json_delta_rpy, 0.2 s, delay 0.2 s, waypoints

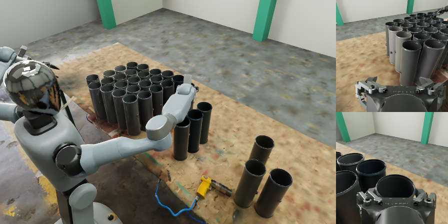R 823 -109 251, 71 51 -49, 59 -81 0, 87. L 305 568 302, 72 -40 -56, -49 -87 -1, 103. Camera -146 -866 1080, 55 53 -64, 69 -72 0

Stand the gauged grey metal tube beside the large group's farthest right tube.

{"right": {"position": {"x": 2.9, "y": 1.6, "z": 9.6}, "rotation": {"roll": 0.4, "pitch": -0.9, "yaw": -0.5}, "grip": 0.45}}
